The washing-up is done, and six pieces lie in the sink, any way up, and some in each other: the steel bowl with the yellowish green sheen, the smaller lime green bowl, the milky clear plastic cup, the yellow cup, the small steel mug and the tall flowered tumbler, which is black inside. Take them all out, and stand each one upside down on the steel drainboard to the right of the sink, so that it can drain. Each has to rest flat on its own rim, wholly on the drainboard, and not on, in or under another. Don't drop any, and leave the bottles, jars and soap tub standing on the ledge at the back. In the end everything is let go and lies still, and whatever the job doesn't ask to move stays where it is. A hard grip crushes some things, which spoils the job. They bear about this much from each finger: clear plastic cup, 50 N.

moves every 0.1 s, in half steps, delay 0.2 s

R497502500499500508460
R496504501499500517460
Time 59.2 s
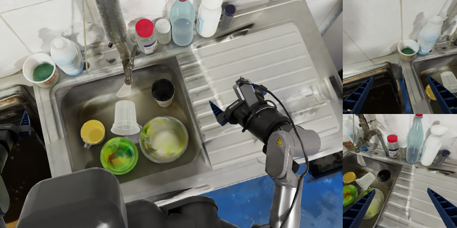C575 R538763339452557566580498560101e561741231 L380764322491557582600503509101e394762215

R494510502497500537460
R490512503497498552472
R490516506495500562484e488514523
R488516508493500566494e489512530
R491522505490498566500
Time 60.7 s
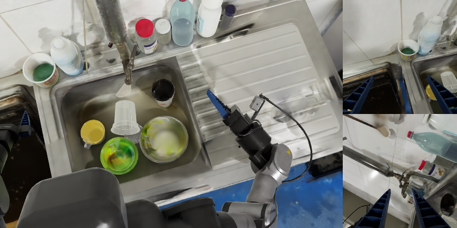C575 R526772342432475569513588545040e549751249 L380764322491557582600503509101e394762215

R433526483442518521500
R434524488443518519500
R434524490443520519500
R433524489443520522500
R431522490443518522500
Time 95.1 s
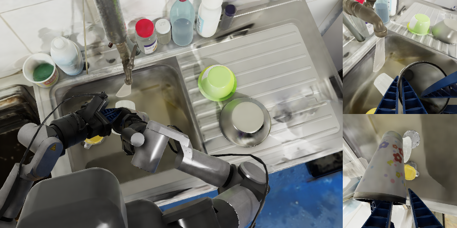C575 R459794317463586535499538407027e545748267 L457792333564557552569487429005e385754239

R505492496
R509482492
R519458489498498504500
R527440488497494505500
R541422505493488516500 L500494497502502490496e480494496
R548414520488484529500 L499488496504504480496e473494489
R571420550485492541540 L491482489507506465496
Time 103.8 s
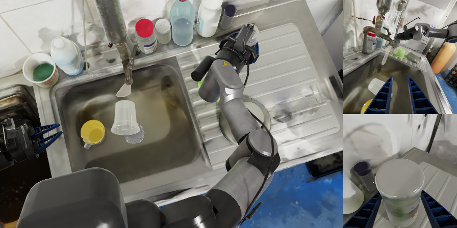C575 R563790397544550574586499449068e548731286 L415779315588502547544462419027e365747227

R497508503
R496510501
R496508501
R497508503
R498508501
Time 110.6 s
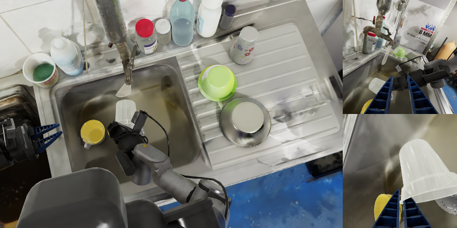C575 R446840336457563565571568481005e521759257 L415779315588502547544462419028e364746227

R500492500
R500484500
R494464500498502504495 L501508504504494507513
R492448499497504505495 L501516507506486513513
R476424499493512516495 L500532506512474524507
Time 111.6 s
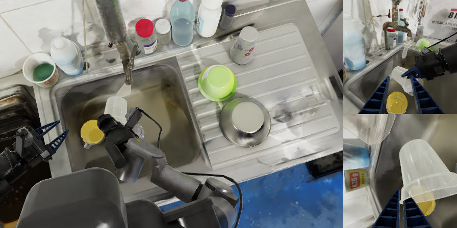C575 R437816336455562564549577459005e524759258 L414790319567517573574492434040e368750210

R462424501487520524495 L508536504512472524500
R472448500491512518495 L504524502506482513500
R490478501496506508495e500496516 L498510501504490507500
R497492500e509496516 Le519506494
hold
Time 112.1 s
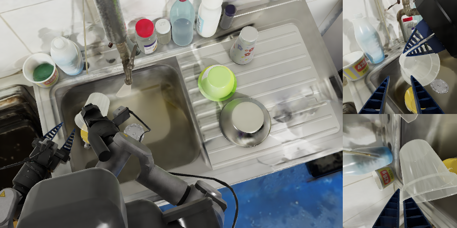C575 R427796336452559565521579443005e517760256 L415799321541520589588519456040e382757198

hold
hold
hold
L506502510500500497500
L512504524
L518504540502502496500
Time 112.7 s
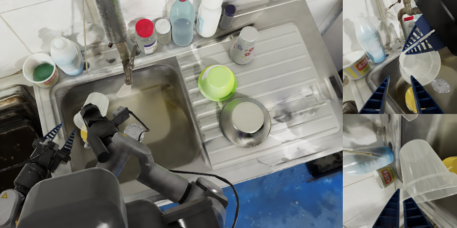C575 R427795336452559565521580443005e518759258 L415799321540520590588519457040e385758199

Re512492521 L522506547
Re514492525 L519506547
L518506540
L513506528
L510504521
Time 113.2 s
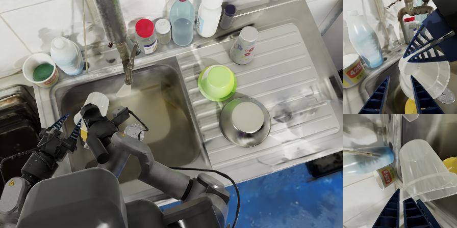C575 R427795336452559565521580444005e520758261 L420801331541518589588517456040e388760207

L503502510500500500460
Re507494515 L501500504500500500460
Re506494513 L500500500500500500475
L498500501500500500495
hold
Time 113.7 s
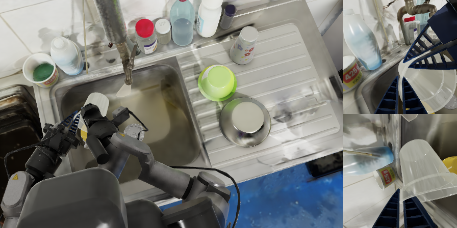C575 R427795336453559565521580443006e520758262 L422801334541518589588517456005e389761211

hold
R500500500500500500523
R500500500500500500523
R501500502500500500516
hold
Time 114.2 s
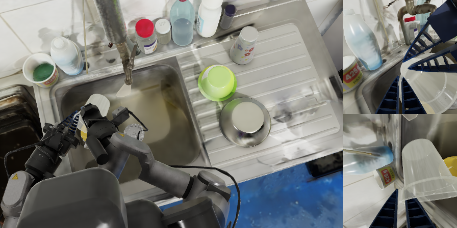C575 R427795335452559565521580443018e520758262 L421801334541518589588517456004e389761211

hold
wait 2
R505492493
R511486485
R524470467496498498500
R535456449490494495500
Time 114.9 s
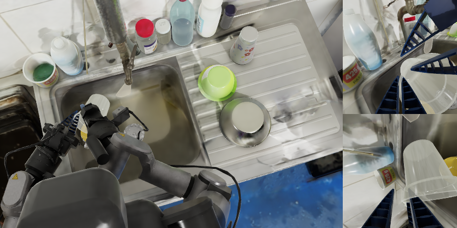C575 R427794335452559565521580443027e522757263 L421801334541518589588517456003e389761211

R544432437481486490500 L508488494506506498498
R551418430473478484500 L515474487510512497498
R560404441471470485540 L533456477519522494498e493498498
R571406450470466486540 L552440469526534494498e489498509
R598430483480464498540 L575438468529542494498
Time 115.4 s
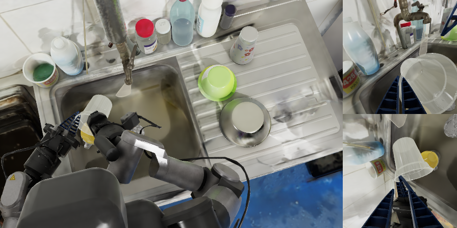C575 R438780318451575545537564433034e531753267 L424797332548512587585518451003e390761212

R613454506489462512540 L590436471530546495498
R640486517491466518528e654430437 L594444478530542493498
R648496526494468524512e631430423 L589454482530538493498
R642514534495472525500 L566470488522526492498
R625518539495472528500 L543480495515514493498
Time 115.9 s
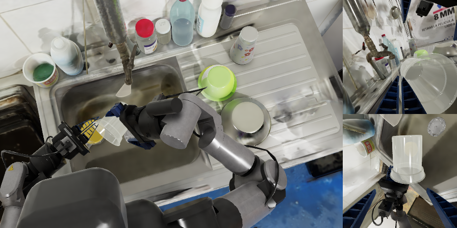C575 R464767312435575511558559444099e554740270 L446782324577488562563530428003e390760220

R580536551497478534500 L520492499507506496498
R539550564498484538500 L504496502e488496508
R500544550496492529500 Le481496503
R484532540498498520500
R487514519501498510500
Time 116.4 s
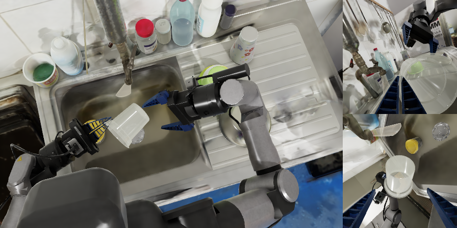C575 R484775323416554493551574457100e559737266 L453779323582479553557535426003e392760228

R495504507
hold
hold
hold
hold
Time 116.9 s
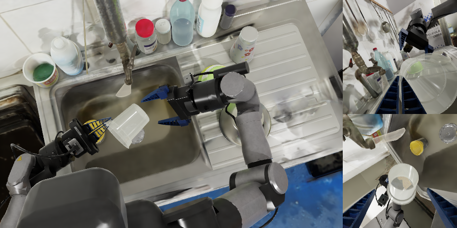C575 R483778327413549492547577457100e553740270 L453779322582479553557535425003e391759228

hold
R489510496498500501500
R478518495497500503500
R465530496495500504500
R455536496494502502500
R454530495
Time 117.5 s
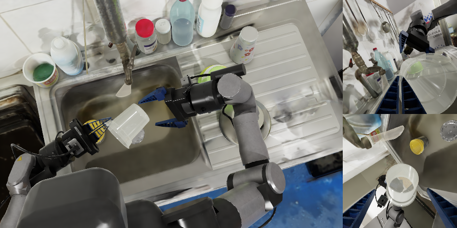C575 R480780326412547491546577456100e552741270 L453779322582479553557535425003e391759228

R459522495 Le486496502
R472514498 Le483494501
R479510497
R490506501501500502460
R496502501501500502460
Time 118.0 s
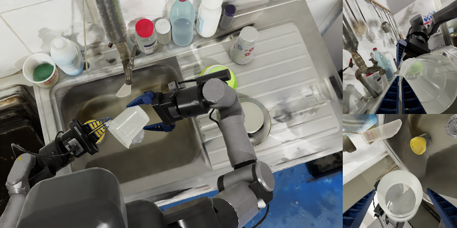C575 R471786325412546491545576454100e547745271 L453779323582479553557535425003e389759228

R501500502500500500460
R501500502500500500460
R500500503500500500460
L500498500500500500526
L500498500500500500526
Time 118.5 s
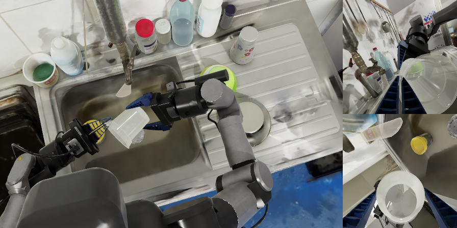C575 R469787325412546491545577454087e546745271 L453779323582480553557535425003e389759229

L500502500500500500517
hold
hold
hold
hold
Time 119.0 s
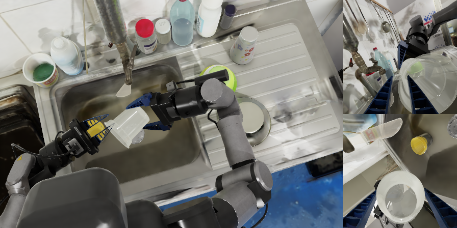C575 R469787325412546491545577454087e546745271 L453779323582480553557535425027e389759228

L492500494
L482504489
L465512480495500504500
L455518475494502508500
R517498504502502496490 L460524484484510521500
R533496508505504493490 L472526495476518531500
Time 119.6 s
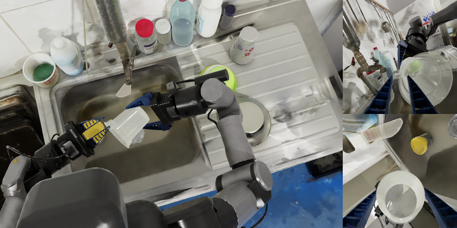C575 R469787325412546491545577454087e546745271 L450779320583480553556535425027e387759227

R568492518508510488490 L480530507471518543500
R594490525510514484490 L483542511467516551500
R617488532513518481490 L478554505468508556500
R626488535514518480490 L470568502471500559500
R632486535515518477490 L465578496472496560513
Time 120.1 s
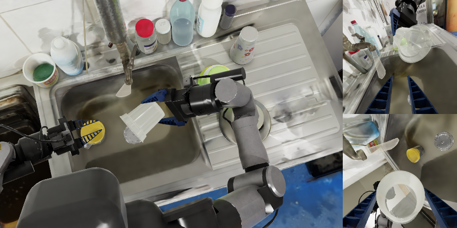C575 R484785330416554501548576456087e554741268 L442789320588524542536527410027e367746232

R632484535515520477490e539472472 L466574494475496558513
R578492518510512487490e517490483 L478544495487500537507
R576490519508510485490 L480540496487500534500e506466545
R552494511505506488490 L480536496488496529500e509480532
R579488522509512482490 L479544497487496540500
